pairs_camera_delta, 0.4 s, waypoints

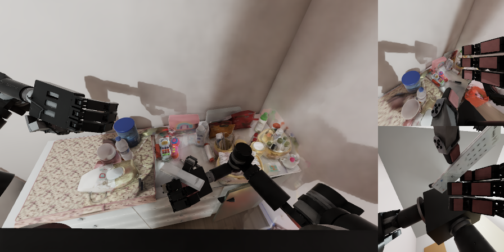R -24 167 505, -67 -66 -34, -25 63 -73, 14, tips -26 91 161, -20 129 157, -38 118 106, -36 140 84. L -334 -11 563, 29 87 40, -92 37 -15, 59, tips -24 -98 157, -20 -158 170, -29 -180 146, -28 -198 118. Base. Camera 862, 1 -68 -73

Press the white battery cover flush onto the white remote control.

R: position x=-36 y=-21 z=+35 rotation rx=-20.0 ry=+6.6 rz=-2.7 grip=-1 thumb thumb_x=+0 thumb_y=+0 thumb_z=+0 index index_x=+0 index_y=+0 index_z=+0 middle middle_x=+0 middle_y=+0 middle_z=+0 ring ring_x=+0 ring_y=+0 ring_z=+0 | L: grip=-1 thumb thumb_x=+0 thumb_y=+0 thumb_z=+0 index index_x=-1 index_y=+0 index_z=+0 middle middle_x=+0 middle_y=+0 middle_z=+0 | base forward=+0 left=+0 turn_left=+0.0
